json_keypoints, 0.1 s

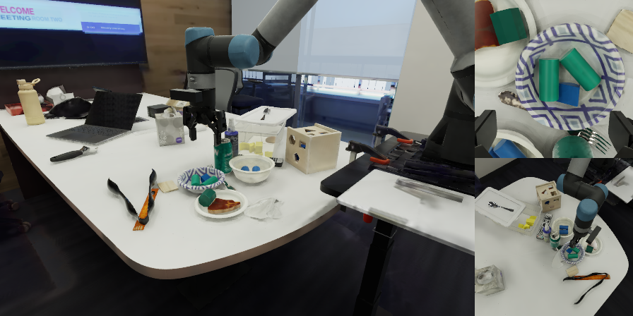R 568 308 164, 0 0 -100, 98 19 0, 85. Camera -30 773 418, 65 -66 -38, -71 -70 0
{"arm": {"points": [568.2, 307.8, 283.7, 516.6, 297.6, 163.8, 619.5, 317.6, 163.6]}}

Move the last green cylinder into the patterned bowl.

{"arm": {"points": [566.9, 308.4, 285.9, 515.6, 298.0, 165.8, 618.7, 318.1, 166.0]}}
